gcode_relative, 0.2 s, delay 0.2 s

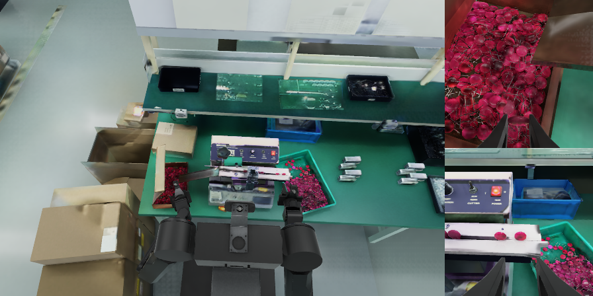R 334 -236 313, 96 3 -29, 2 -100 -1, 29. L 349 296 91, 63 25 -74, 38 -93 1, 19. Camera -180 45 1502, 51 2 -86, 6 -100 1

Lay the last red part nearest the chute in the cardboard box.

T1 G91 G1 X0.0 Y0.0 Z0.0 A0.0 B0.0 C0.0 S29.3
T2 G91 G1 X3.0 Y4.4 Z-8.5 A0.1 B0.1 C0.0 S16.1
